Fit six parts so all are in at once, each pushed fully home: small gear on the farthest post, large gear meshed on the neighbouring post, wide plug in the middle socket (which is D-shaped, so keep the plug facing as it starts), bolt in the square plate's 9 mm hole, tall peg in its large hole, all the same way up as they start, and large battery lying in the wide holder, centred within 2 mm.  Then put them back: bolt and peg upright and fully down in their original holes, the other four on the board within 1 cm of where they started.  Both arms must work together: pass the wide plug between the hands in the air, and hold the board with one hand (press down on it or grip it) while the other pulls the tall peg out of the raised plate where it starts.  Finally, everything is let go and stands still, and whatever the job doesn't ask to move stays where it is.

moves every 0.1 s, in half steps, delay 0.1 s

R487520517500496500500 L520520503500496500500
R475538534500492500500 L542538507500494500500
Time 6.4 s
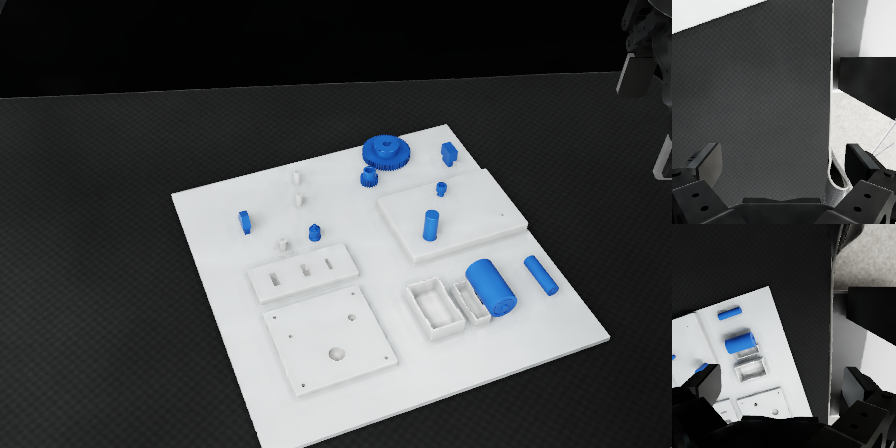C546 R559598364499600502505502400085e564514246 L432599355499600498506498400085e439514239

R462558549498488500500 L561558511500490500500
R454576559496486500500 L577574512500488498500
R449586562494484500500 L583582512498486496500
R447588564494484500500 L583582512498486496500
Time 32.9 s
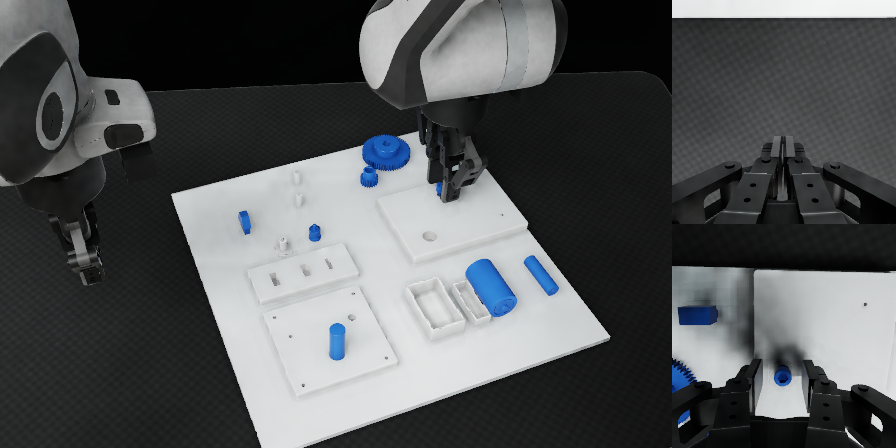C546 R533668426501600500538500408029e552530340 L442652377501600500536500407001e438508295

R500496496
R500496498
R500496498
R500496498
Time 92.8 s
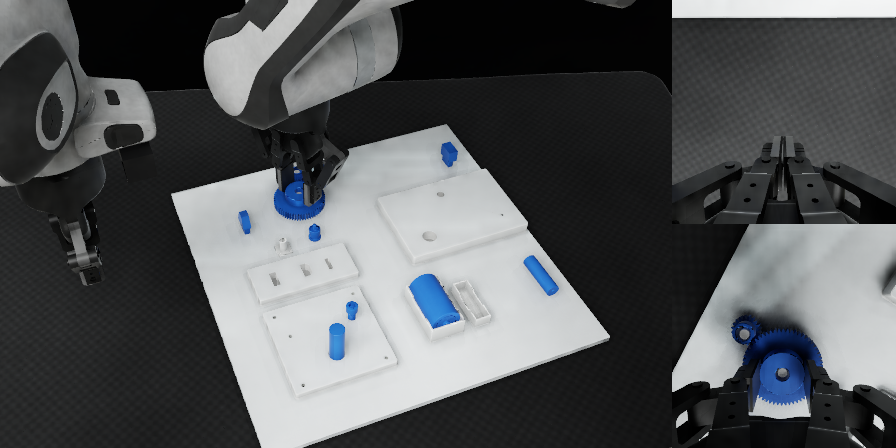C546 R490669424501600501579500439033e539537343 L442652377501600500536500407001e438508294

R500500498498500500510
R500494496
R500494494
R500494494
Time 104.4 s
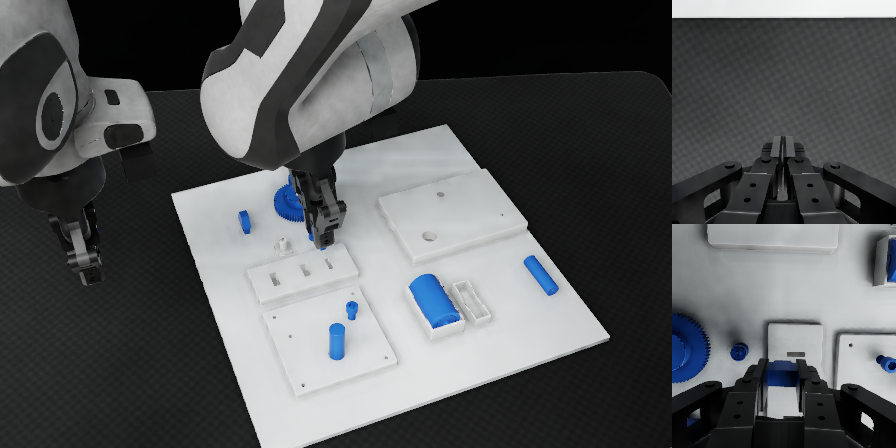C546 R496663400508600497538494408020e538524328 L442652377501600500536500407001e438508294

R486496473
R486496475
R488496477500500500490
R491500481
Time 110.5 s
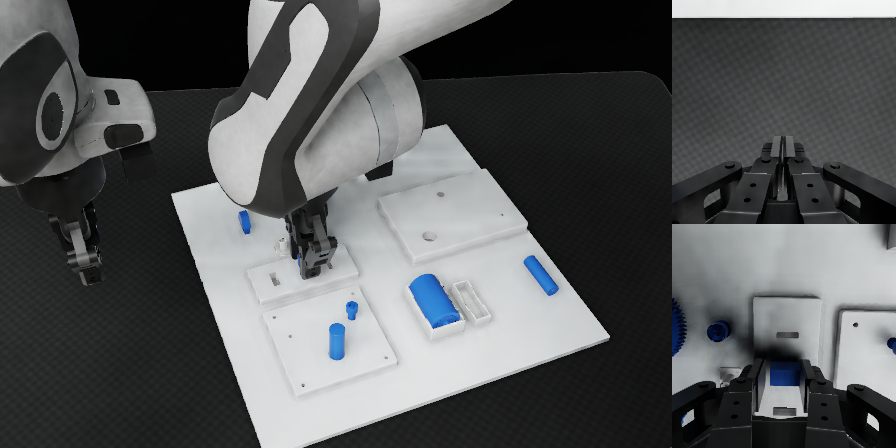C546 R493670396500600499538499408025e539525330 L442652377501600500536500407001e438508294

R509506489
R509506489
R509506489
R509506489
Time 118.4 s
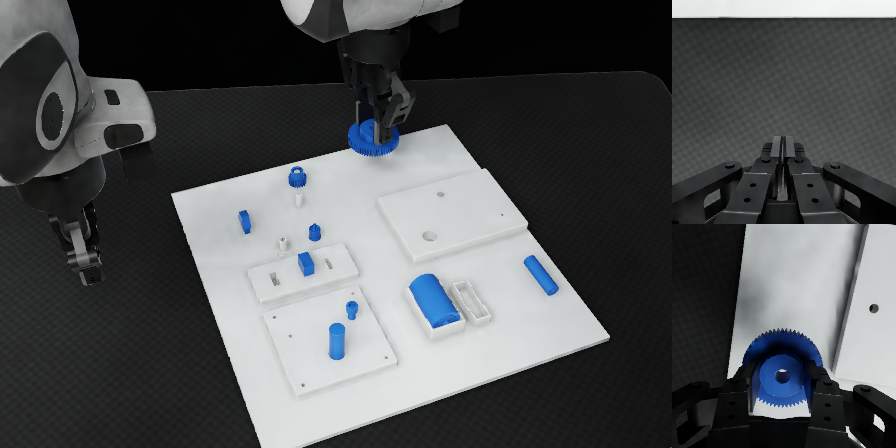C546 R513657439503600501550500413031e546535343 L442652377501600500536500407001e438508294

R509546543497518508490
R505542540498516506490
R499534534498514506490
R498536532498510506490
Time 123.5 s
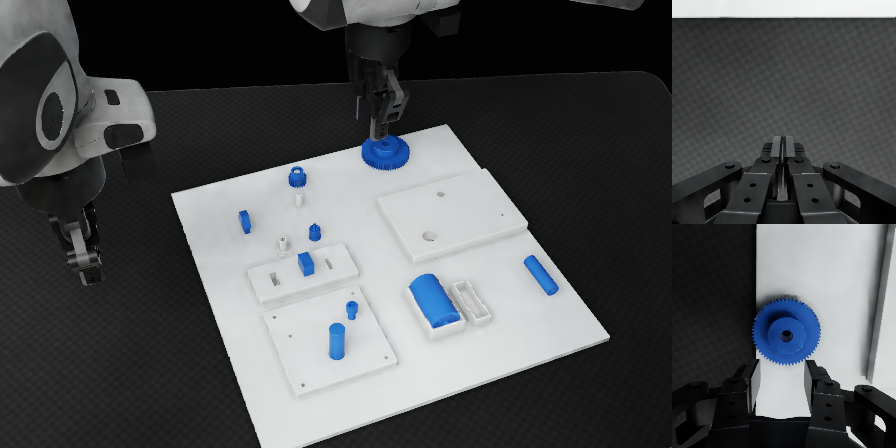C546 R510661445499600499539499408032e545542348 L442652377501600500536500407001e438508294

R415514450502504496500
R427510459504504496500
R438508465506504496500
R464506477506504496500
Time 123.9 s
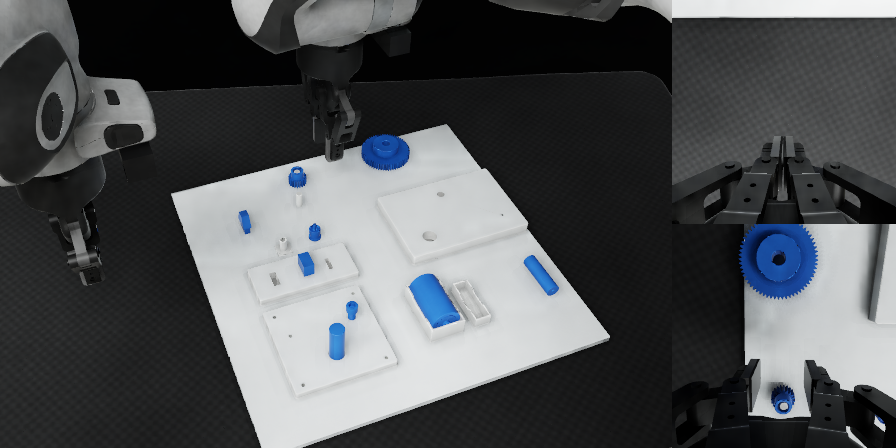C546 R497663438499600497540497408032e540542347 L442652377501600500536500407001e438508294

R471506482506504496500
R477506484506506496500
R483506489506506496500
R483512489506504496500
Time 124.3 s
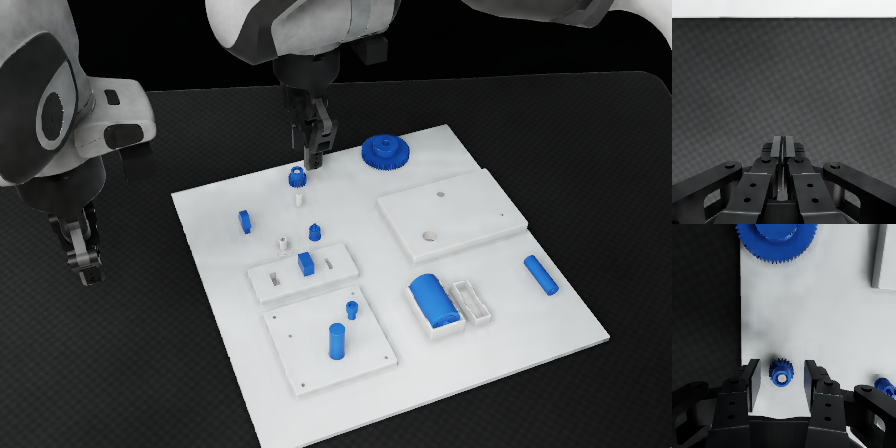C546 R492664435499600497539497408032e537542346 L442652377501600500536500407001e438508294

R485516491508504497500
R488518493508504497500
R492522495508504497500
R496524498506504496500
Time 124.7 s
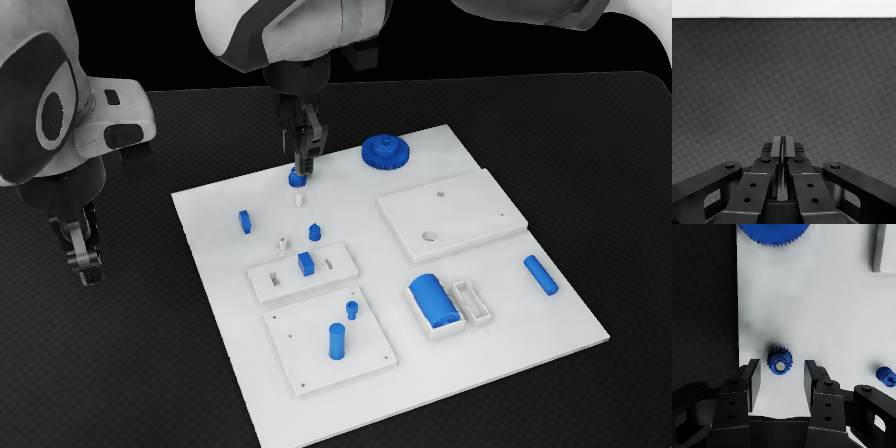C546 R489665433499600497539498408032e536542345 L442652377501600500536500407001e438508294

R500524502506504496500
R500528504506504496500
R500532506506504496500
R500530506508504497500
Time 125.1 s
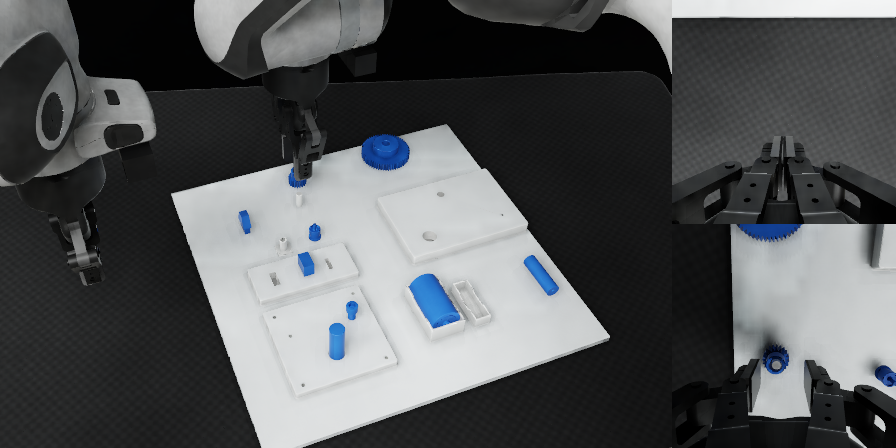C546 R489666433499600497539497408032e536542345 L442652377501600500536500407001e438508294

R499526508508504497500
R499520508508504497500
R499516508506504496500
R500514506506504496500
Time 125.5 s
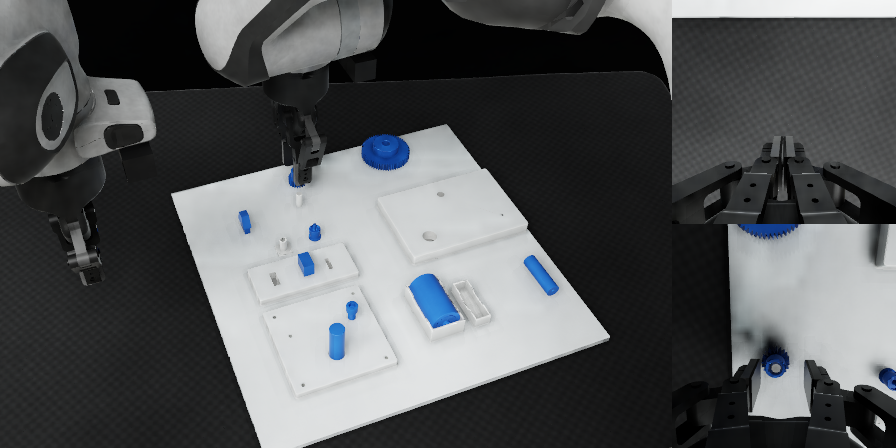C546 R489667433499600497539498408032e536543346 L442652377501600500536500407001e438508294

R500514506506504496500
R500514506506502496500
R502512504504500496500
R504508502
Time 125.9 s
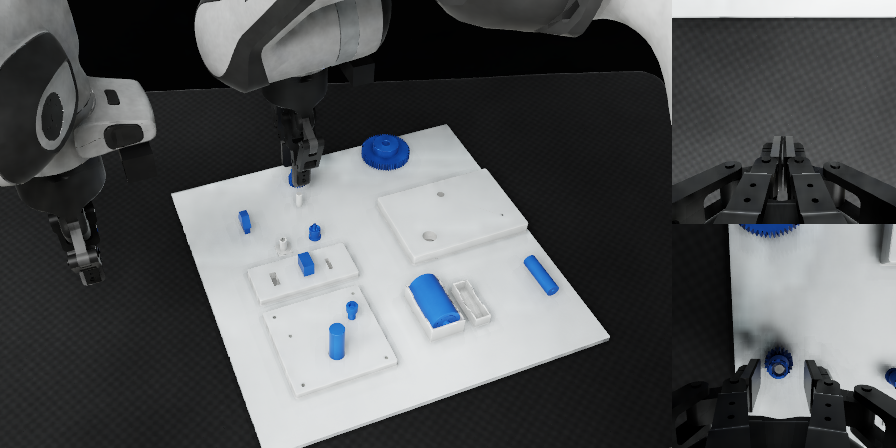C546 R488669433499600499537499407032e536543346 L442652377501600500536500407001e438508294

R504502502
R504498502
R502496502
R502496502
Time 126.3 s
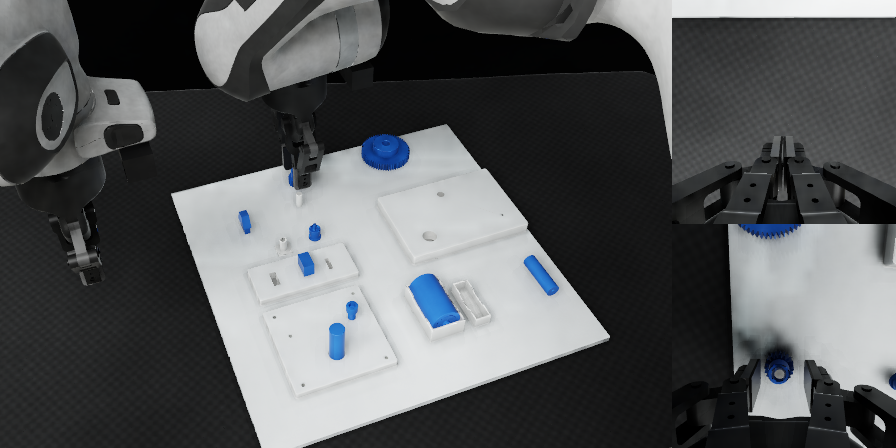C546 R489670433500600499538499407032e535544346 L442652377501600500536500407001e438508294

R500496500
R500496500
R500496500
R500496500
R500496500
R500496500
R500496502
R498496504
R498496504500500500468
R500498502500500500468
R500500500500500500469
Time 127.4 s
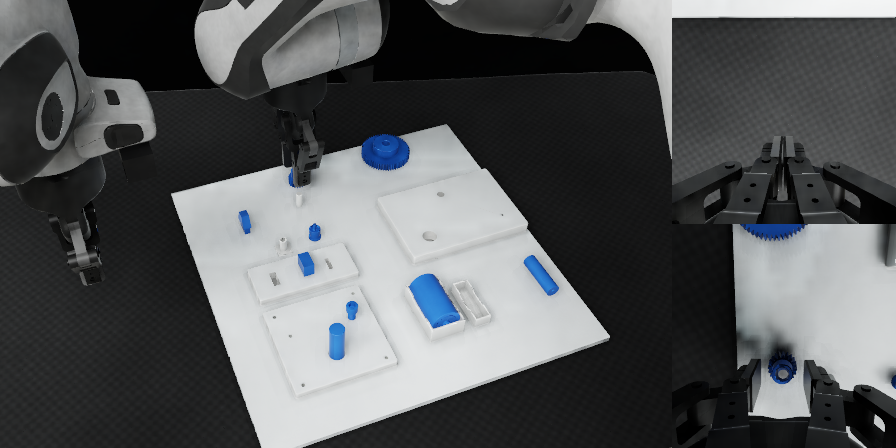C546 R489669434500600500538500407024e535544346 L442652377501600500536500407001e438508294

R500500498500500500484
R500502498500500500486
R500502498500500500486
R500502498500500500486
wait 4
R500492498
R500482498
R500474498
R500464498
R500456498
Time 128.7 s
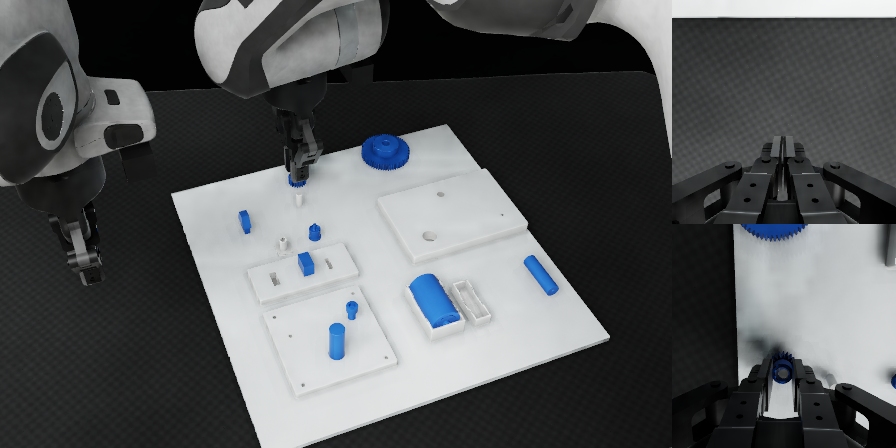C546 R489669434500600500538500407014e535544346 L442652377501600500536500407001e438508294

R500450498
R500448498
R500450498
R528466498
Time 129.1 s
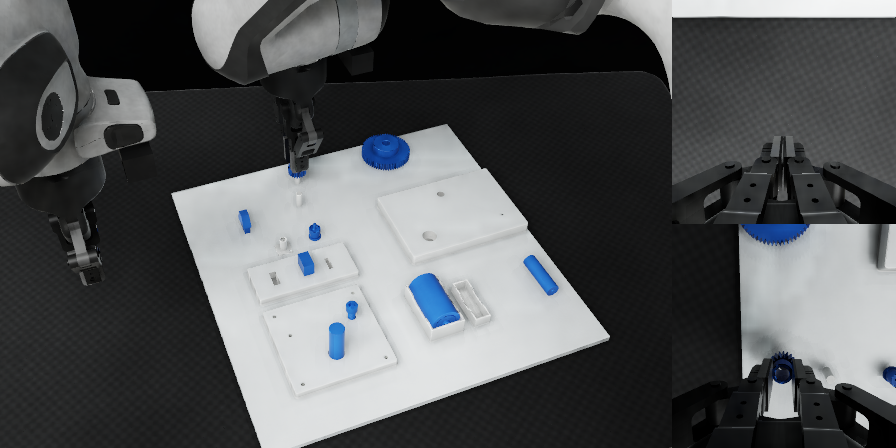C546 R489665434500600500538500407014e535542345 L442652377501600500536500407001e438508294

R557484492
R583502490
R597510489
R591508493
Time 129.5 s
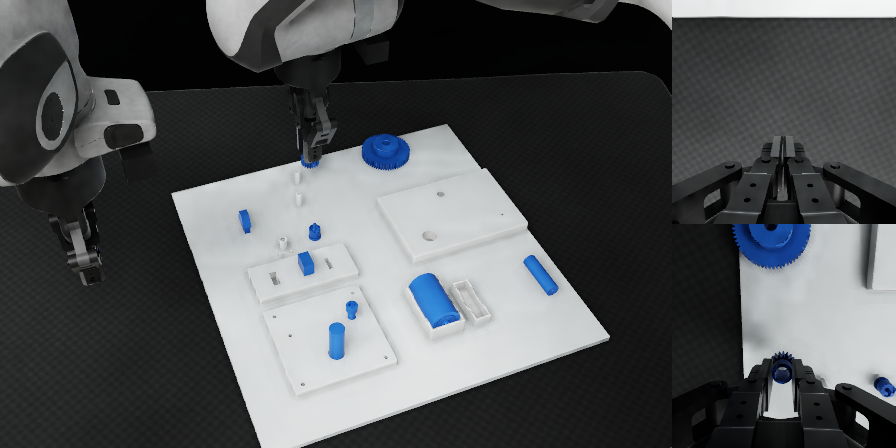C546 R495663435501600501536500407014e538539344 L442652377501600500536500407001e438508294

R579506492
R551498490
R539496489
R533496490
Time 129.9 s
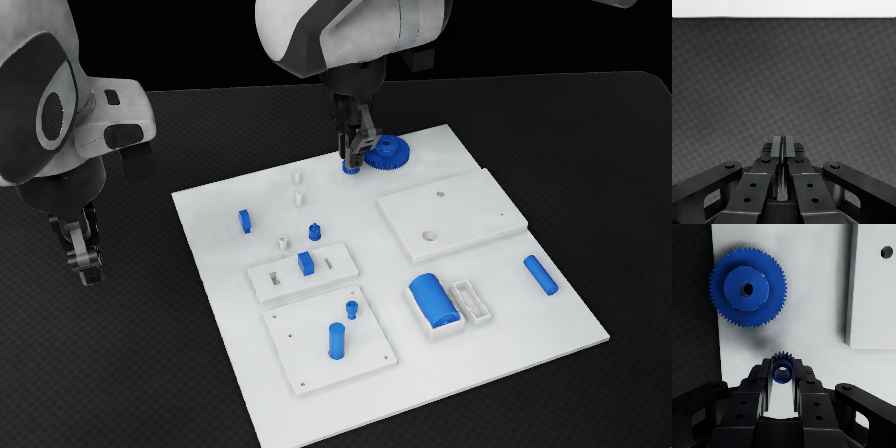C546 R506665436501600500536500407014e542538345 L442652377501600500536500407001e438508294

R527496490
R525502492
R523506494
R519506493
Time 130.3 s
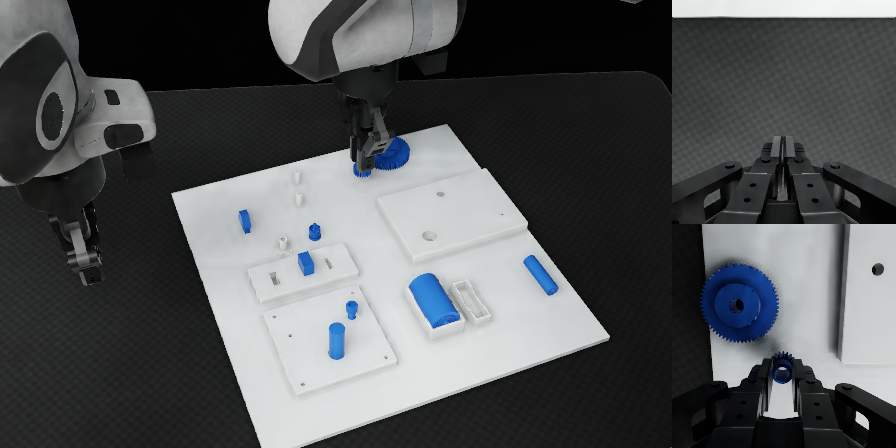C546 R509666435501600500536500407014e544538345 L442652377501600500536500407001e438508294

R512508495
R508512497
R506512496
R504516498
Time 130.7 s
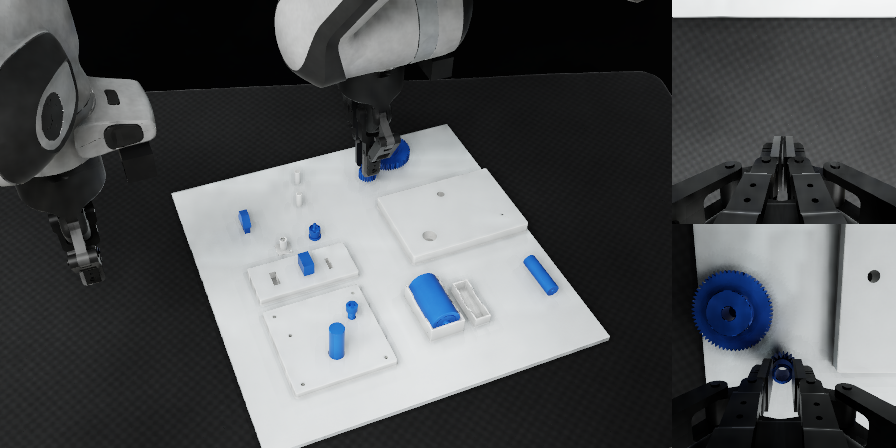C546 R511667434501600500536500407014e544538345 L442652377501600500536500407001e438508294

R504518500
R504516502
R504514504
R504512504
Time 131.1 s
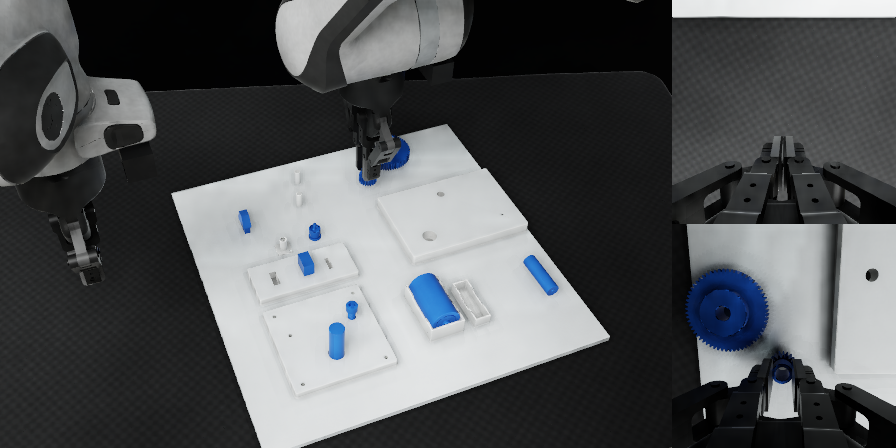C546 R511668434501600500536500407014e544538345 L442652377501600500536500407001e438508294

R504512504
R504510504
R502508504
R498504502
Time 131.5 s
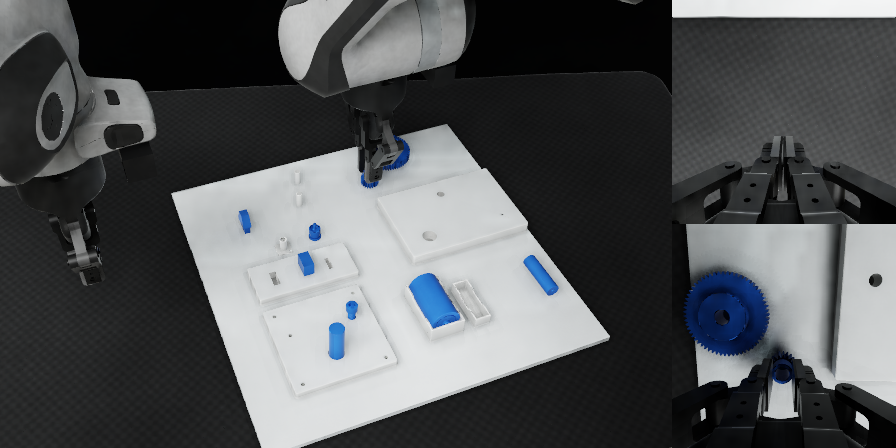C546 R511669434501600500538500407014e544538345 L442652377501600500536500407001e438508294

R498504502
R498504502
R496502502
R496502502
R496502502
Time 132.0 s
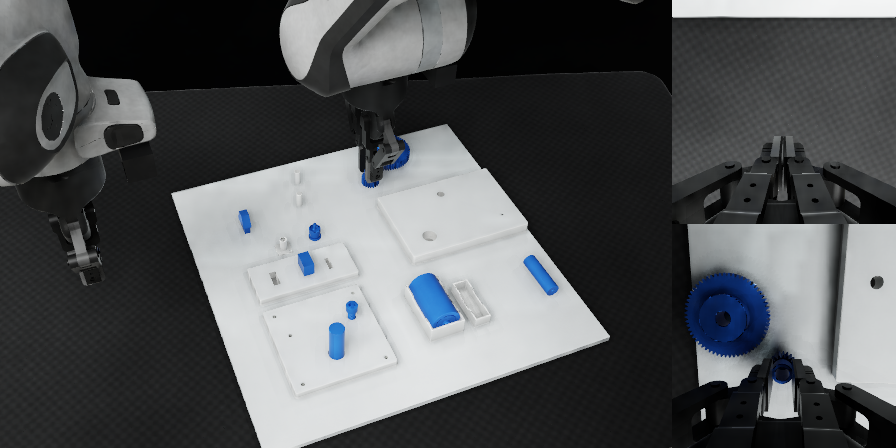C546 R512669434501600500538500408014e544538345 L442652377501600500536500407001e438508294

R496502502
R496502500
R496502500
R496502500
